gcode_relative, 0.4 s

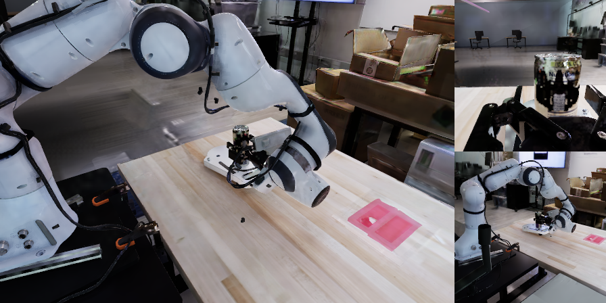R 577 28 119, 1 100 2, 100 -1 -1, 87. Camera 89 -610 560, 49 70 -52, 82 -57 0

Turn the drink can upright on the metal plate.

G91 G1 X-0.3 Y-5.5 Z0.5 A0.0 B0.0 C0.0 S87.0
